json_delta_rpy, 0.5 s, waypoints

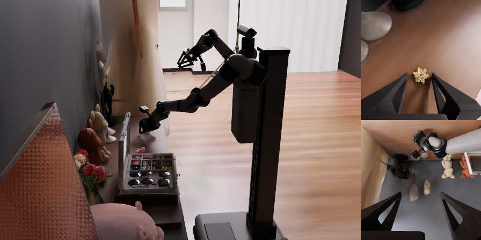R 280 -253 399, 78 0 -62, 2 100 2, 89. L 480 -277 17, 44 -49 -75, -79 -61 -7, 54. Camera 482 1800 838, -9 -93 -34, -100 10 0

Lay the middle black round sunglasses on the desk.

{"left": {"position": {"x": -9.8, "y": 4.5, "z": 15.1}, "rotation": {"roll": -0.5, "pitch": -0.1, "yaw": -0.2}, "grip": 0.63}}
